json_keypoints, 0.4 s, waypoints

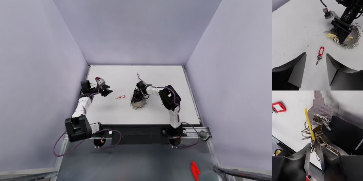R 287 34 19, 4 57 -82, -8 -82 -57, 22. L 317 226 197, 54 -80 -26, -82 -57 3, 48. Camera -165 8 956, 52 0 -85, -1 -100 0
{"right": {"points": [282.4, -33.6, 117.5, 288.6, 51.6, 30.6, 285.3, 16.8, 6.6]}, "left": {"points": [252.3, 321.6, 227.9, 289.5, 206.5, 197.7, 345.1, 244.7, 196.0]}}

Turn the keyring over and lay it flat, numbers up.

{"right": {"points": [286.1, -33.1, 119.0, 293.1, 44.6, 27.2, 291.7, 28.4, 15.6]}, "left": {"points": [252.4, 321.6, 227.9, 289.4, 206.4, 197.6, 345.4, 245.0, 195.9]}}
